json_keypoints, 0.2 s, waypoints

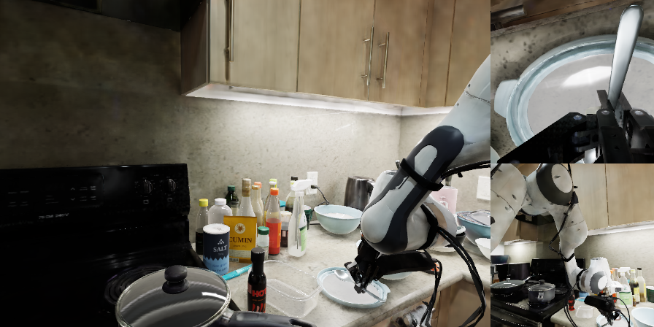R 607 -125 30, 27 -5 -96, 23 97 1, 9. Camera 169 468 436, 88 -46 -11, -46 -89 2
{"arm": {"points": [574.9, -118.1, 145.6, 603.8, -138.9, 30.1, 610.3, -110.5, 30.3]}}

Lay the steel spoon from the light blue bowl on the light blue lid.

{"arm": {"points": [576.4, -118.0, 143.6, 606.7, -134.6, 28.2, 611.3, -114.8, 28.3]}}
